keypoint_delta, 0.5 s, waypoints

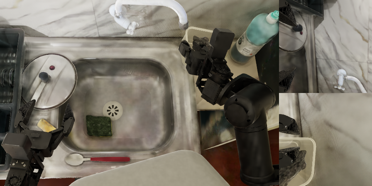R 200 756 428, -9 58 81, 99 16 0, 28. L -222 723 214, 11 30 95, 99 0 -11, 92. Camera 992, 4 95 31, 100 -4 0

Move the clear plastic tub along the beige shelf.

R494517514504501501495500501
